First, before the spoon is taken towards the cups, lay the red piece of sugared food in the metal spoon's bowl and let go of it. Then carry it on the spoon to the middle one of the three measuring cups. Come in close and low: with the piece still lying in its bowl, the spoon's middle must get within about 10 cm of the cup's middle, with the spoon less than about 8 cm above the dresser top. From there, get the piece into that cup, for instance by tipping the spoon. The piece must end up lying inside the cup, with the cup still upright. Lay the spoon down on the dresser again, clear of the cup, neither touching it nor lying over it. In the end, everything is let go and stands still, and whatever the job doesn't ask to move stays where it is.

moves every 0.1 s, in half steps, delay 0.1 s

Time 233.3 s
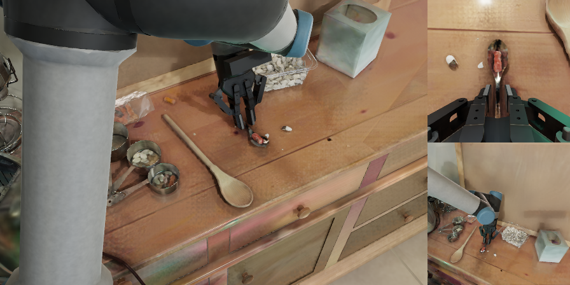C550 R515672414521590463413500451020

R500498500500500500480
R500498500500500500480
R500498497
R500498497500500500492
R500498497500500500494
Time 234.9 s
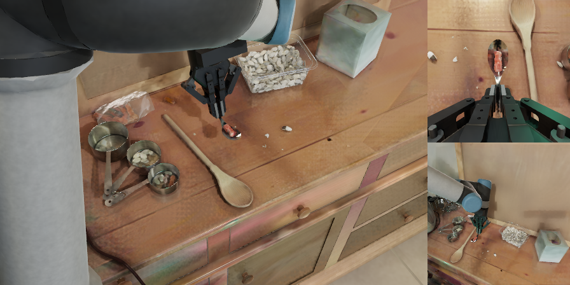C550 R498660410515595473413500451006

R357490463514500507494
R360496464512500505494
R361500465509500505494
R363502464508500504494
R363504464507500505494
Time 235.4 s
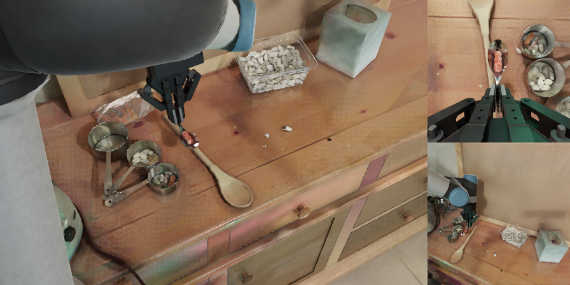C550 R477658404511597480412500452006

R376504468505500503494
R389504470
R420504479
R447502487
R470500492
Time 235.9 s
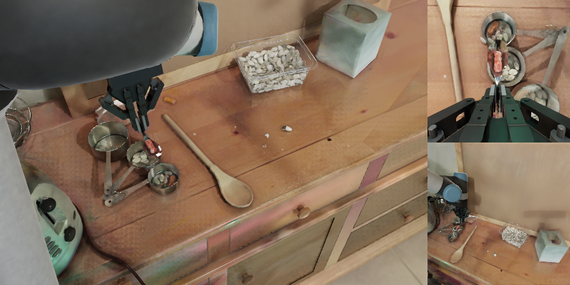C550 R460659400510598482412500452006

R483500496
R490500498
R494500500
R494500500
R497498500
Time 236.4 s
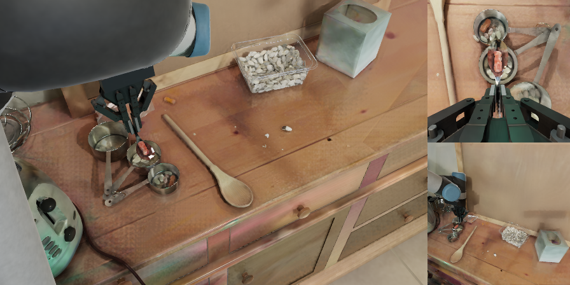C550 R457659399509598483412500452006

hold
hold
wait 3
R500502503511500507494
R500502506523500512494
R498504510537500519494
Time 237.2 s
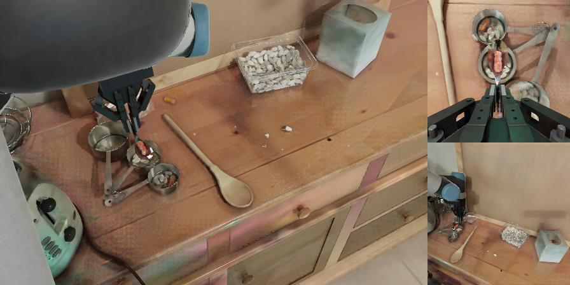C550 R457659399509598484412500452006

R498504510546502524494
R501506507553502529494
R503506503557500531494
R506502495558500532494
R508498491558500532494
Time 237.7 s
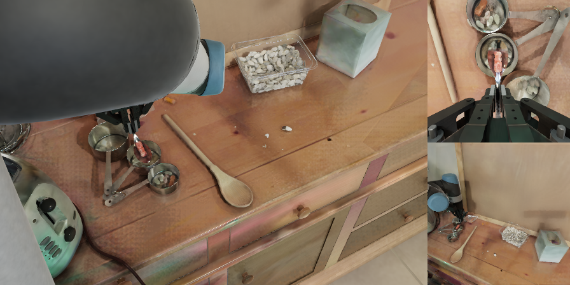C550 R456660400496600507412500452006

R510490487558500532494
R511484485557500531494
R510480487554500527494
R509478489550500526494
R508480491545500522494
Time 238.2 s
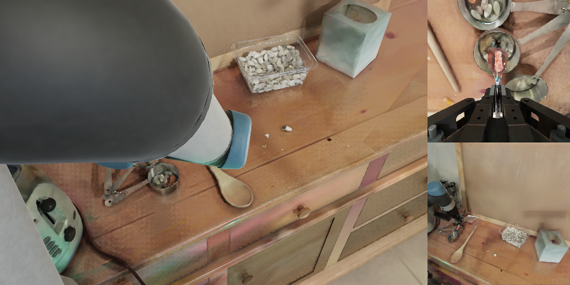C550 R457659399480591536412499452006

R506480492541500521494
R506486495528500515494
R505492496519500510494
R503496497509500505494
hold
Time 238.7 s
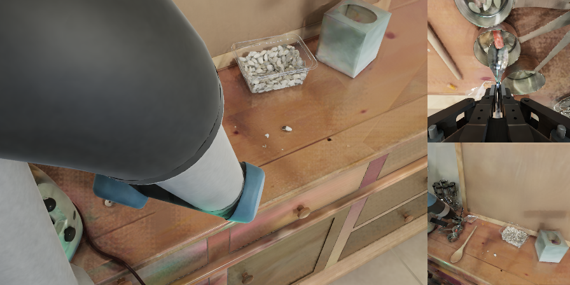C550 R458656398472581552412500452006

hold
hold
hold
hold
hold
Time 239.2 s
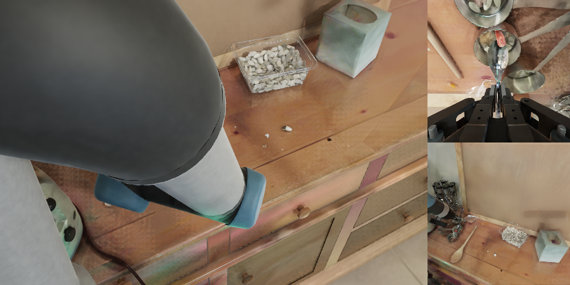C550 R458656397471580553412500452006

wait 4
R496490508508500504494
R493478514516500510494
R489462525508500504494
R486448530497500500494
R504446539472500485494
R522446544451500473494
R567470543439500465494
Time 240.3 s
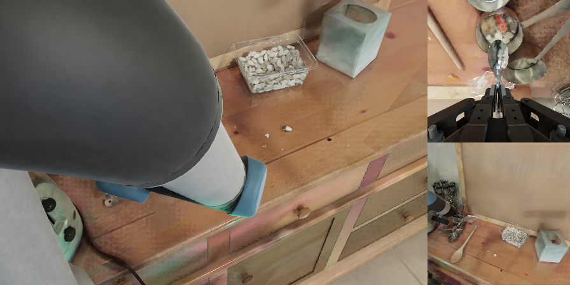C550 R458652401471580552412500452006

R605492538434500462494
R635512533431498461494
R655526529431498461494
R667536527431498461494
R672542528432498463494
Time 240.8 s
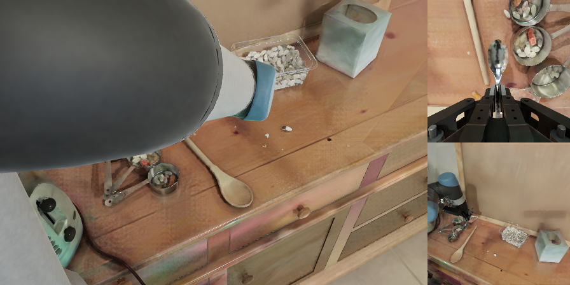C550 R473652407488597522412500452006

R677544527432498463494
R678546528432498463494
R672548528432498463494
R669550528432498463494
R637554523443498469494
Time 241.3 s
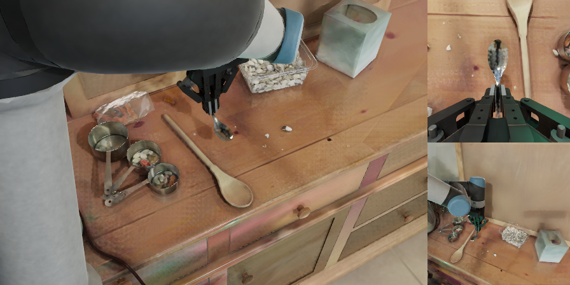C550 R499659411508599487413500452006

R606558518454498476494
R570560512467500483494
R545560507480500488494
R525552505488500492494
R513542503493500495494
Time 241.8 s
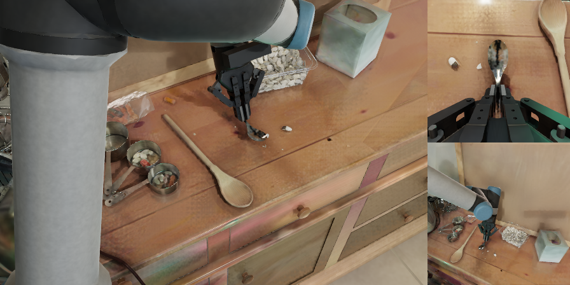C550 R514667414519592465413500451006

R507528502
R504516502
R503508503
R500504503
hold
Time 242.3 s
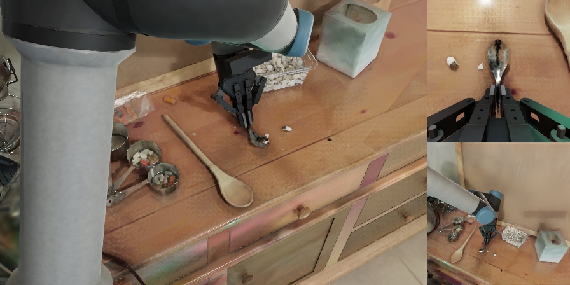C550 R515671414521591463413500451006

hold
hold
hold
R498498501500500500518
R500498500500500500518
R500498500500500500518
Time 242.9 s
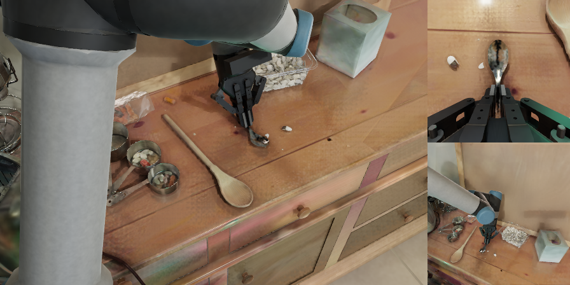C550 R515672414521591463413500451006

R499498498500500500518
R499482498500500500510
R499466498
R502440499507500505516
R502420499515500508516
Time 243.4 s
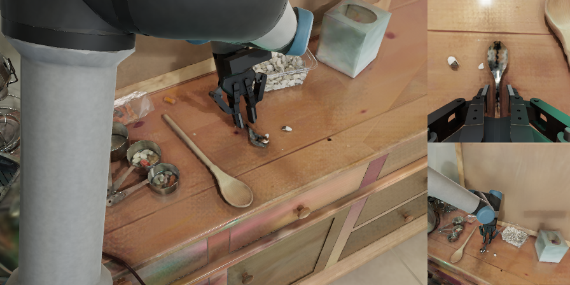C550 R515670414521591463413500451024

R502402499526500515516
R503390497534500519516
R503400495534500519505
R503412495531500518500
R505438496523500512500
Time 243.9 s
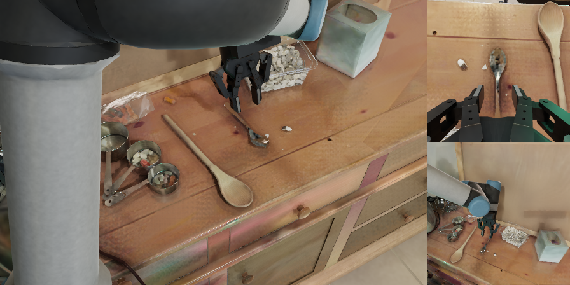C550 R515657414514596474413500451040

R503460497515500508500
R503478497508500504500
R503488497
R503494497
R503496497
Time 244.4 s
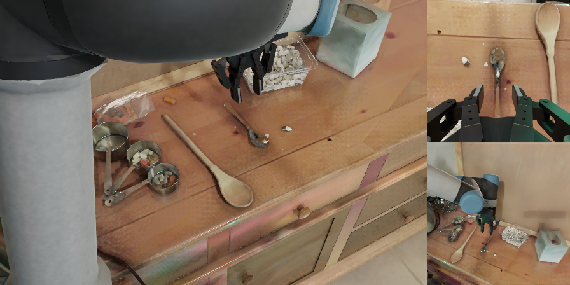C550 R515651414510598482413500451040

R503498497
hold
hold
hold
hold
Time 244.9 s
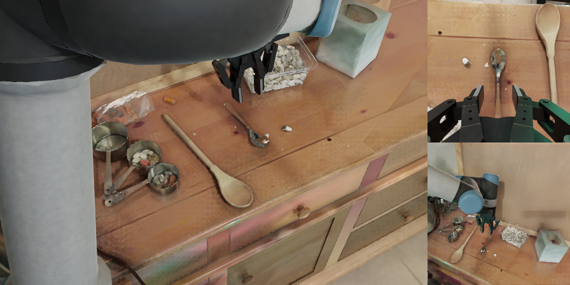C550 R516650413510598482413500451040

hold
hold
hold
hold
hold
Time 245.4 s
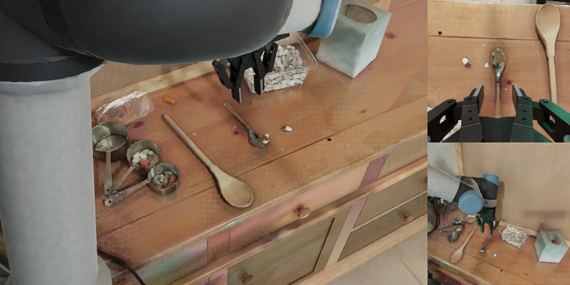C550 R516650413510598482413500451040

hold
hold
hold
hold
hold
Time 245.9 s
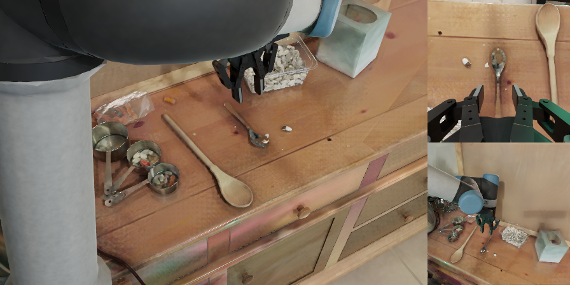C550 R516650413510598482413500451040

done
